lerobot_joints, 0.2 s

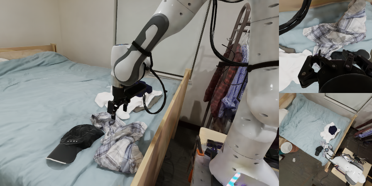R joints -10 16 3 -134 -2 150 4, 512 -57 245, 0 0 -100, 13 99 0, 88. Camera 201 491 661, 33 -85 -41, -91 -40 9
{"j1.pos": -9.8, "j2.pos": 16.1, "j3.pos": 3.3, "j4.pos": -134.3, "j5.pos": -2.3, "j6.pos": 149.8, "j7.pos": 3.6, "grip.pos": 100}

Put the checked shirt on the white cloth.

{"j1.pos": -9.7, "j2.pos": 16.3, "j3.pos": 3.3, "j4.pos": -134.5, "j5.pos": -2.3, "j6.pos": 150.2, "j7.pos": 3.7, "grip.pos": 100}
